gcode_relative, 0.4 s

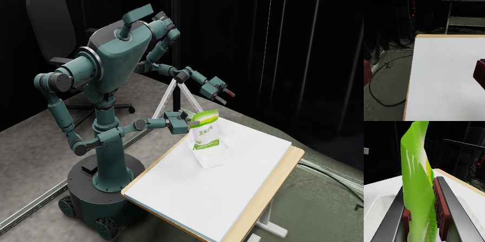R 404 77 207, 62 77 -15, 79 -61 8, 12. L 400 412 170, 95 -1 -32, -1 -100 1, 86. Camera 1255 -1296 1315, -46 68 -56, 83 56 0

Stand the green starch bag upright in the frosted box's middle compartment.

T1 G91 G1 X0.8 Y-0.8 Z-33.8 A0.3 B0.1 C0.1 S0.0
